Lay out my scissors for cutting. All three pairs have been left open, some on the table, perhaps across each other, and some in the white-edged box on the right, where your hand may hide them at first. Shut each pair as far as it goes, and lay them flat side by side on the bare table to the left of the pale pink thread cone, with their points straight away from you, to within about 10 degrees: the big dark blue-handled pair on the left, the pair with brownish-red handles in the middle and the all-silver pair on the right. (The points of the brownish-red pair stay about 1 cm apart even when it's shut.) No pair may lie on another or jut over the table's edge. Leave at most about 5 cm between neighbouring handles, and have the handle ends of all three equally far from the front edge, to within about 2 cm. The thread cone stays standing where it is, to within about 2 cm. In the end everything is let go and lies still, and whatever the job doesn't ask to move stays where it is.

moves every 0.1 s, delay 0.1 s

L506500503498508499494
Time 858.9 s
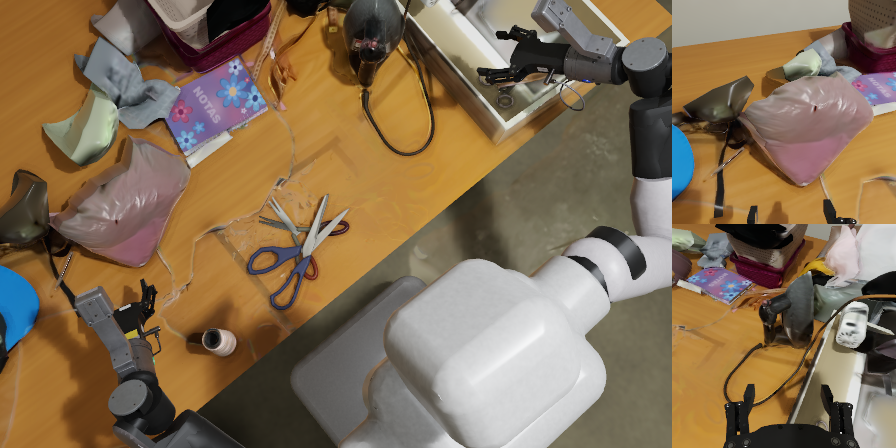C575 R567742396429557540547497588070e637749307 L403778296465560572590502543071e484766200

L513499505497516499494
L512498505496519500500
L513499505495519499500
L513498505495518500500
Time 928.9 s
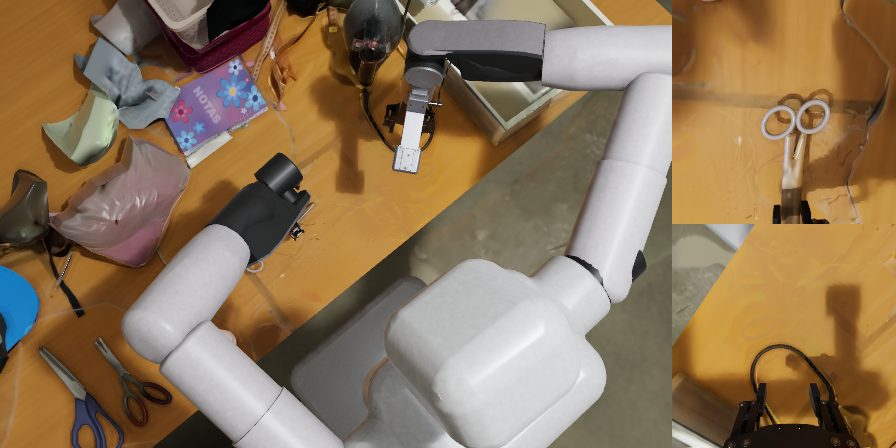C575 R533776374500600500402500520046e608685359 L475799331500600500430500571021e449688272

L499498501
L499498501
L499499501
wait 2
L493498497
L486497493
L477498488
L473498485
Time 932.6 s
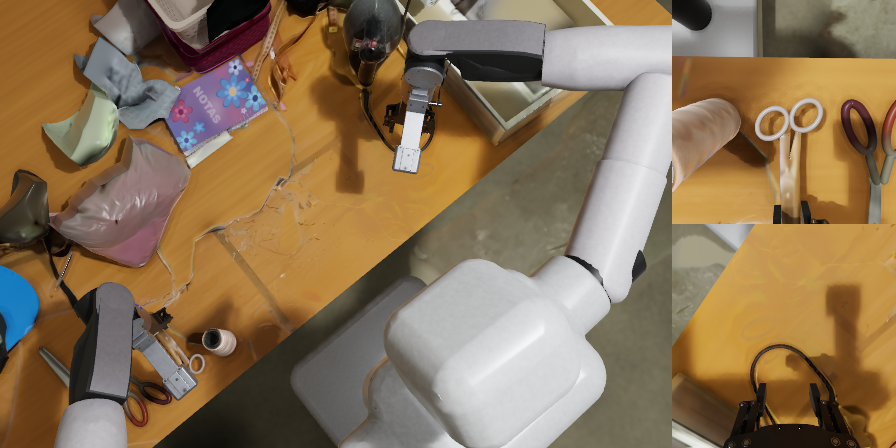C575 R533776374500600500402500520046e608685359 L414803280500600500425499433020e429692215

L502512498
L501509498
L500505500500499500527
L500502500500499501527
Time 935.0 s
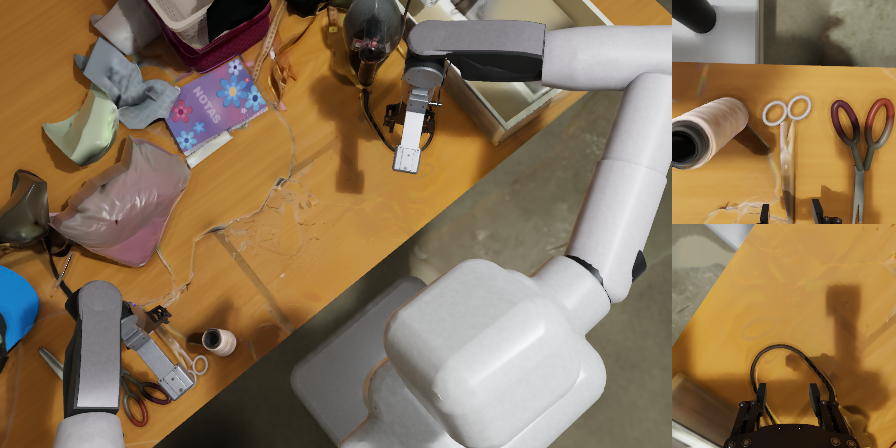C575 R533776374500600500402500520046e608685359 L415791280500600500426500432046e430692210

hold
hold
hold
hold
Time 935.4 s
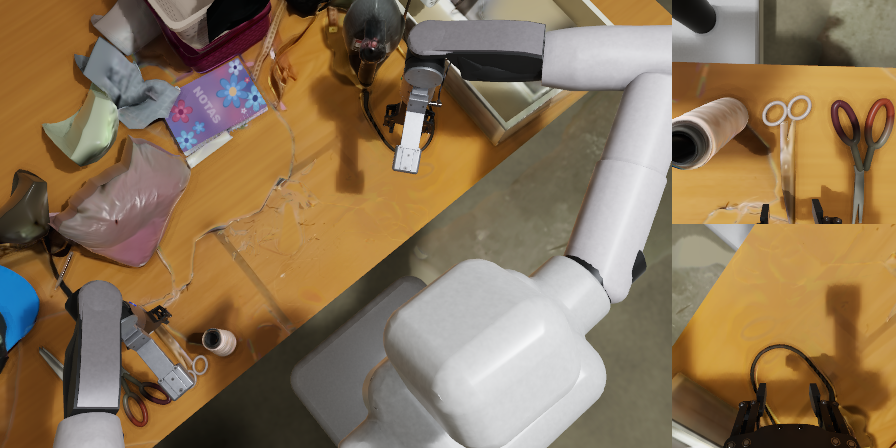C575 R533776374500600500402500520046e608685359 L415791280500600500426500433046e430692210

done
